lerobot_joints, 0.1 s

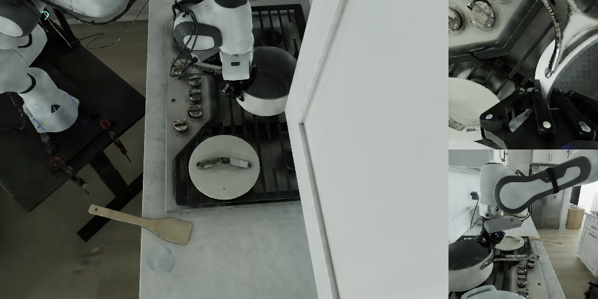R joints 19 21 17 -92 -9 119 43, 583 370 123, 9 5 -99, 11 99 6, 6. Camera 961 -126 983, -31 34 -89, 75 66 -1
{"j1.pos": 18.7, "j2.pos": 21.4, "j3.pos": 16.6, "j4.pos": -92.2, "j5.pos": -8.5, "j6.pos": 119.0, "j7.pos": 43.2, "grip.pos": 7}

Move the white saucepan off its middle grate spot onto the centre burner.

{"j1.pos": 18.7, "j2.pos": 20.4, "j3.pos": 16.8, "j4.pos": -90.0, "j5.pos": -8.1, "j6.pos": 116.0, "j7.pos": 42.9, "grip.pos": 0}
